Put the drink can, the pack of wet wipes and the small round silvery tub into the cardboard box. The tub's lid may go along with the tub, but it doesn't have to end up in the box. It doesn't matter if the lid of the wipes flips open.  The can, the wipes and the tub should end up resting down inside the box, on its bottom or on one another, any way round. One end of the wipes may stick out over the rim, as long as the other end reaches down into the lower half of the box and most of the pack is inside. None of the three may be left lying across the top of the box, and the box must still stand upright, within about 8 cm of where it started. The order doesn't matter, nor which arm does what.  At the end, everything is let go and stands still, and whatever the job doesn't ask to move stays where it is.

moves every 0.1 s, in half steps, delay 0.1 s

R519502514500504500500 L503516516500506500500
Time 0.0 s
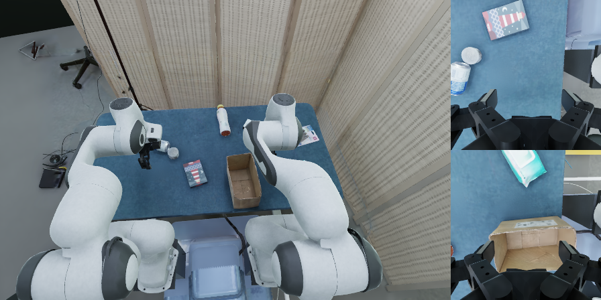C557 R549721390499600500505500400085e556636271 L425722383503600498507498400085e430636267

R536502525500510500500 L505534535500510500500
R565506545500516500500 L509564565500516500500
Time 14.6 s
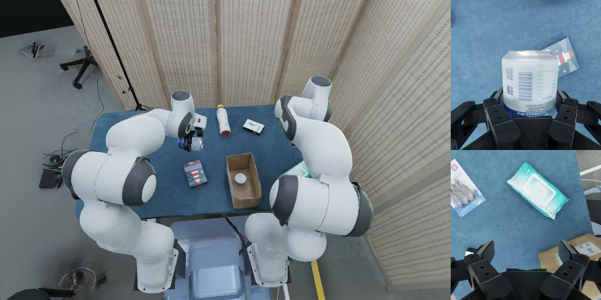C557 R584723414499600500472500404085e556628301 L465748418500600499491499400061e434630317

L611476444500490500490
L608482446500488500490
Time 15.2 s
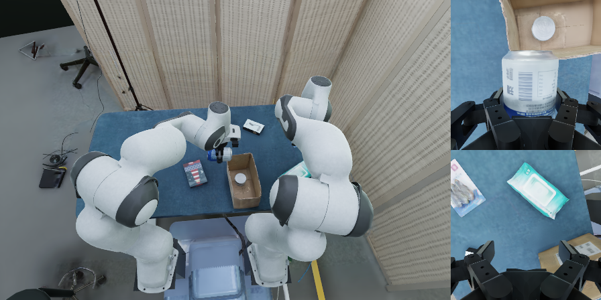C557 R584723414499600500472500404085e556628301 L501744400500600500505500400061e439630312

L604502454500488500490
L593502459500488500490
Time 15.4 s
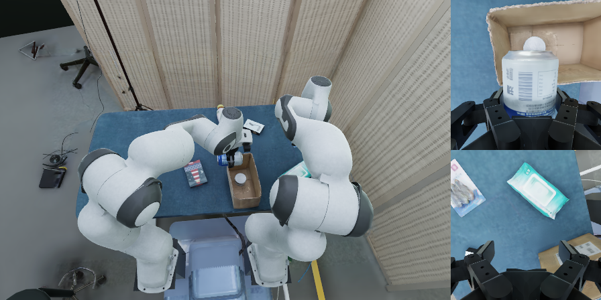C557 R584723414499600500472500404085e556628301 L513744394500600500510500400061e441630313

L564500475500492500490
L545498483500496500490
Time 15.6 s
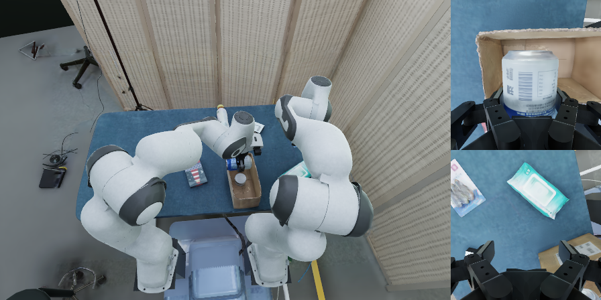C557 R584723414499600500472500404085e556628301 L522745389500600499514499401061e443631315

L518498497
L506496500
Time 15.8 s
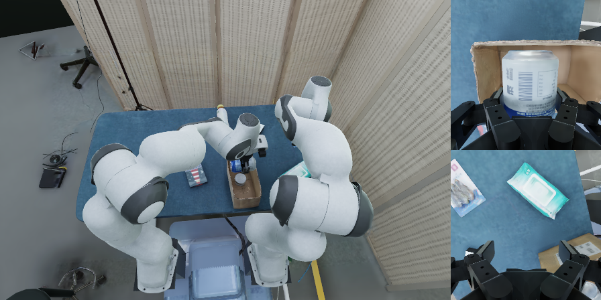C557 R584723414499600500472500404085e556628301 L525745388500600499515499401061e444631316

L500496504
L500496502
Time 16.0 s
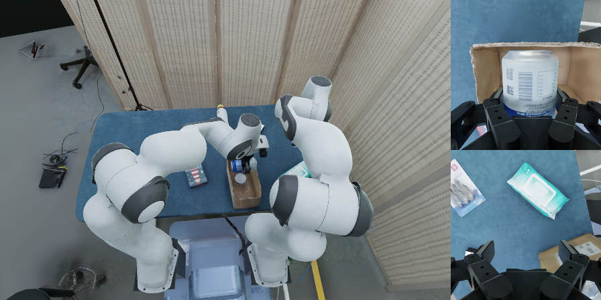C557 R584723414499600500472500404085e556628301 L526745388500600499515499401061e445631317

L500496502
L500496502
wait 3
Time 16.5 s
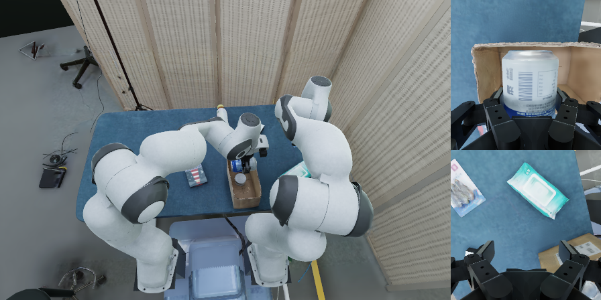C557 R584723414499600500472500404085e556628301 L526745388500600499515499401061e445631316

hold
L502520502
L504538504500498500490
L503566508
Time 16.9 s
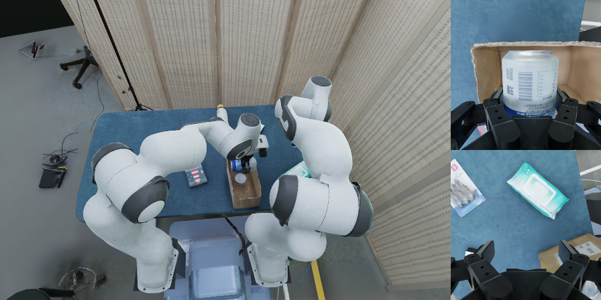C557 R584723414499600500472500404085e556628301 L525746388500600499515499401061e445632318

L503574510
L501574510
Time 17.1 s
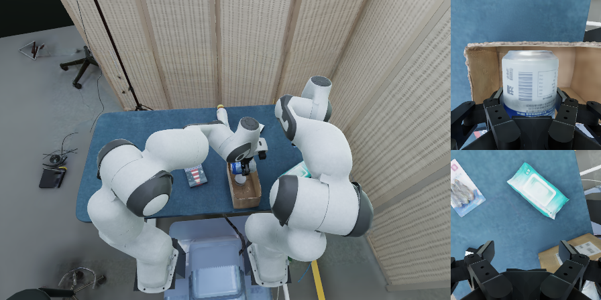C557 R584723414499600500472500404085e556628301 L526754389500600499516499401061e447633322

L503572508
L503572508
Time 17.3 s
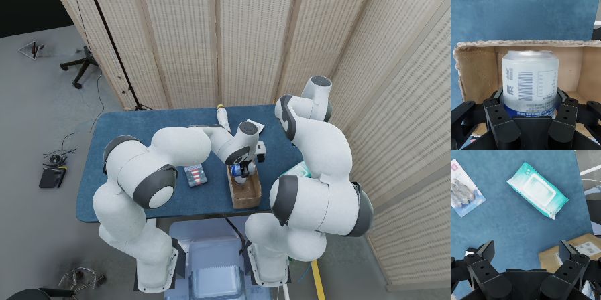C557 R584723414499600500472500404085e556628301 L525761390500600499516499401061e449635327

L503572508
L501562508
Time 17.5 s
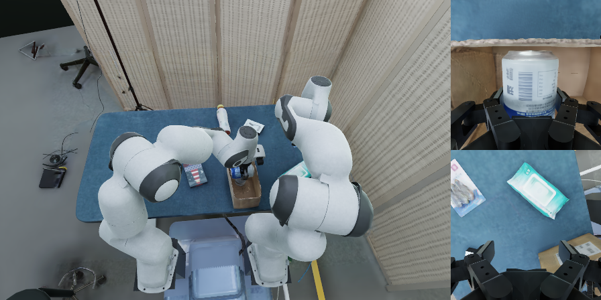C557 R584723414499600500472500404085e556628301 L525769391500600499516499401061e451637331

L501550508
L504534506
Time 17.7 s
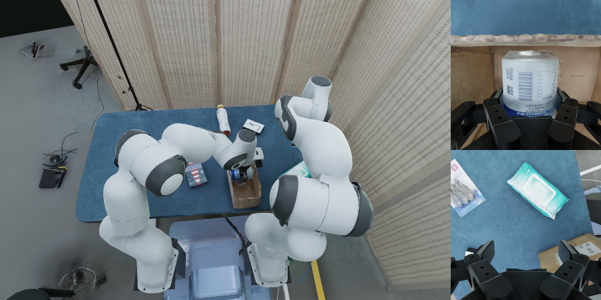C557 R584723414499600500472500404085e556628301 L525775392500600499516499401061e453640335

L504528504
L504514500502498500514
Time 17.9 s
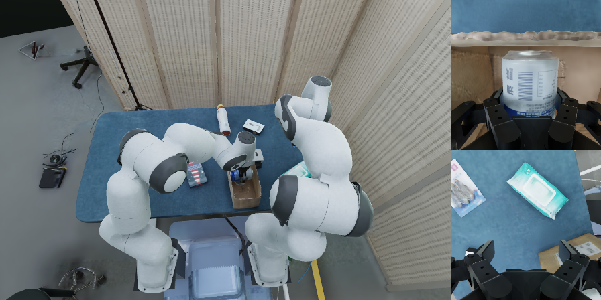C557 R584723414499600500472500404085e556628301 L525778392500600499516499401061e454641337

L502504500502498500513
L504500498500500500513
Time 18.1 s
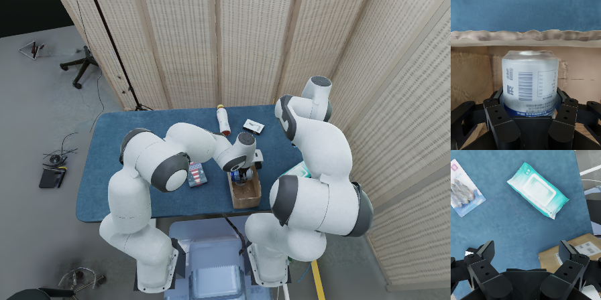C557 R584723414499600500472500404085e556628301 L525780392500600500516500401064e454642338

L500502498500500500508
L498506498
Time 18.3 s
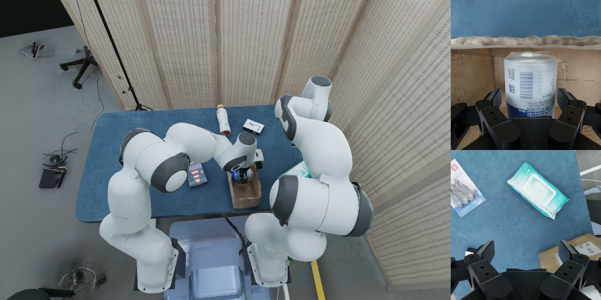C557 R584723414499600500472500404085e556628301 L526779393500600500516500401074e454642338

L500506498
L502504498
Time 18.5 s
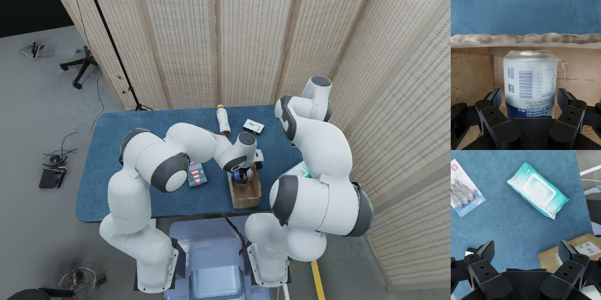C557 R584723414499600500472500404085e556628301 L526779392500600500516500401074e454642338

hold
hold
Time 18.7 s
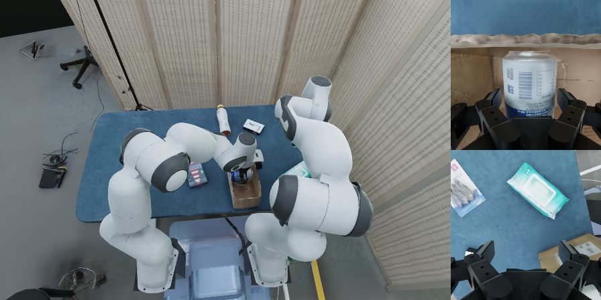C557 R584723414499600500472500404085e556628301 L526780392500600500516500401074e454642338

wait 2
R510516499498492504500 L500474500
R520532496495484510500 L500450500
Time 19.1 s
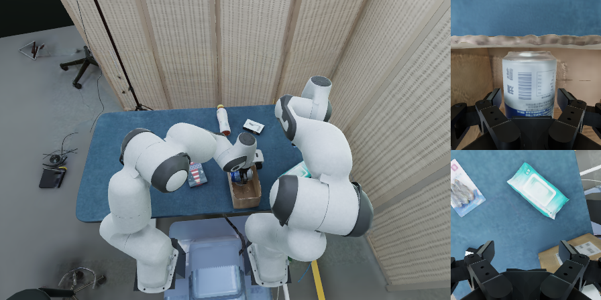C557 R584724414499600500473499404085e556628302 L526779392500600500516500401074e454641338

R537560493493470517500 L498406498
R545572491492460521500 L496384496
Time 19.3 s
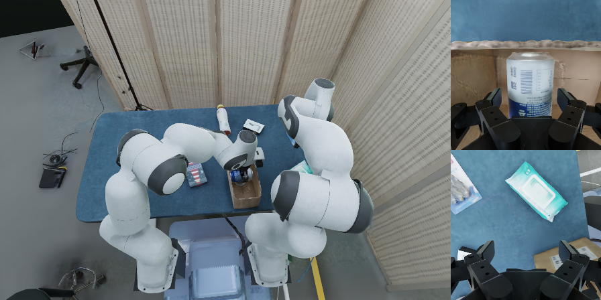C557 R587728413494600497482496402085e558628305 L526773393500600501516501401074e452639334

R551586490492456527500 L492370497
R555590492494452530500 L490368497
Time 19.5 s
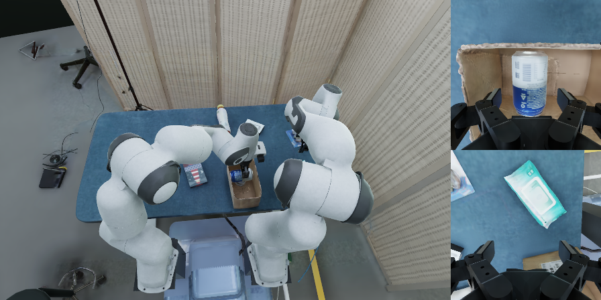C557 R592737411487599492498492400085e560629313 L526759393500600501516501401074e449635327

R557590490494452532500 L456386503496490500500
R557588490496452532500 L421402506496482500500
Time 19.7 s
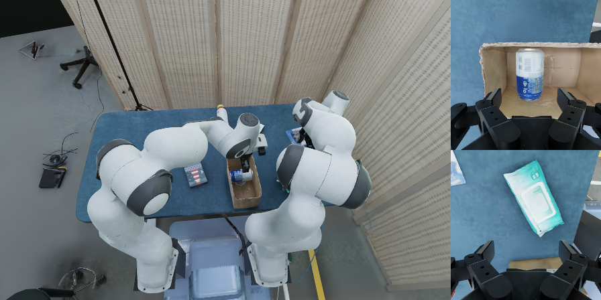C557 R598747409478597486518490402085e563631323 L524746393500600501518501402074e445632319

R555588490497454534500 L385440513498478500511
R555592492499458534500 L375462510500474500511
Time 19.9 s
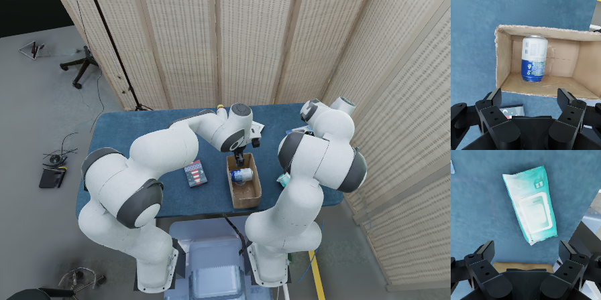C557 R604757408470593479537491407085e566635335 L514736395500600500526500403075e441630311

R542586495500468528500 L373478510500472500509
R528578500500478520500 L373474512500474498500
